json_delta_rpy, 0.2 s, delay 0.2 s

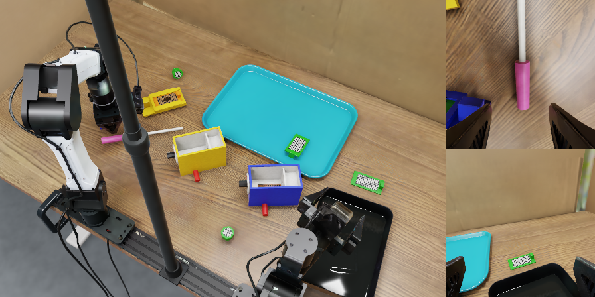R 243 -279 205, 98 -20 -2, -20 -98 -9, 90. L 235 375 81, -1 -1 -100, -74 -68 1, 50. Camera -259 -285 1067, 48 29 -83, 51 -86 -1

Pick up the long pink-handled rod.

{"right": {"position": {"x": 0.0, "y": 0.0, "z": -0.3}}, "left": {"position": {"x": -0.2, "y": 0.0, "z": -1.4}, "rotation": {"roll": 0.0, "pitch": 0.2, "yaw": 0.0}, "grip": 0.57}}
